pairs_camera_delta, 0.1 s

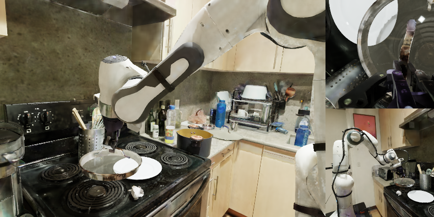R -186 147 706, -15 83 55, -11 53 -84, 14. Camera 441, 6 -98 -17

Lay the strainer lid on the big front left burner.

position x=-28 y=+6 z=-10 rotation rx=+0.6 ry=+2.2 rz=-1.0 grip=-14
